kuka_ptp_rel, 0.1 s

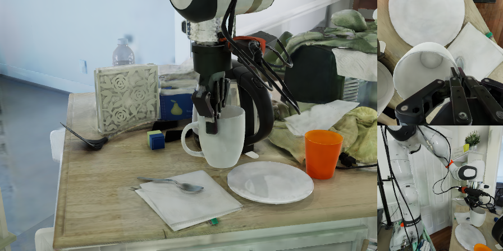R joints -4 -7 -28 -141 -3 132 -29, 384 -242 133, -5 2 -100, -1 100 2, 6. Camera 34 573 498, 41 -83 -38, -90 -44 0

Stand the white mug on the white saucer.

PTP_REL {A1 -1.36, A2 -1.65, A3 -0.04, A4 -2.05, A5 -1.15, A6 0.50, A7 2.07}
GRIP(0.5)
